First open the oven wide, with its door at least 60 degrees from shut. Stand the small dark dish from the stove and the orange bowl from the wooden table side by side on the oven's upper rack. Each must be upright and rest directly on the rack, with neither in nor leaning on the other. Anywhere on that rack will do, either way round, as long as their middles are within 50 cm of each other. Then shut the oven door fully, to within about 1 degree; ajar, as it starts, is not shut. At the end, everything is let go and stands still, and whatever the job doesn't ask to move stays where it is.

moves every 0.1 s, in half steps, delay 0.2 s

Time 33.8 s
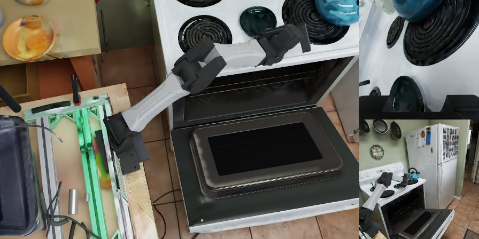C569 R581790446528552581537571441027

R496510500
R494510500
R494508500
R494508500
R496508500
R496508506498500504495
R495508512498500504495
R497508514498500504495
R497506516
R495510508498500504492
R492510501498500504495
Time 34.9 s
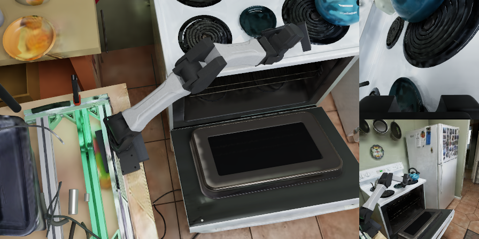C569 R582791447529552581538571441018

R490510497498500506494
R492508495
R490510493498500506491
R488512493497500508492
R487506491495500510493
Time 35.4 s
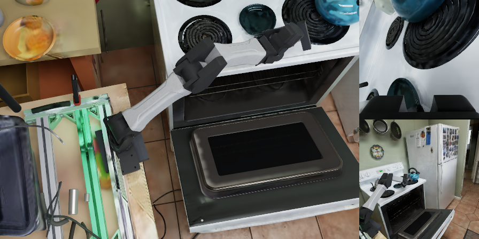C569 R582791448529552580538571441008

R485500489495500510493
R485480481495500510493
R486458475495500510493
R484440463497500508493
R485422453498500506493
R489416455
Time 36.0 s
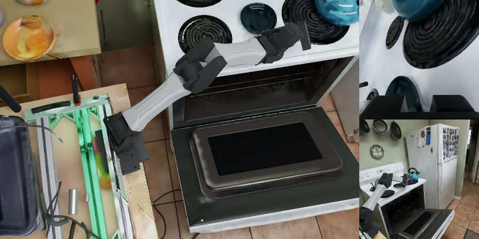C569 R582792448528553580537571440008

R496410464
R504410472506500494494
R507410478509500491494
R509410483509500491494
R511410487511498489494
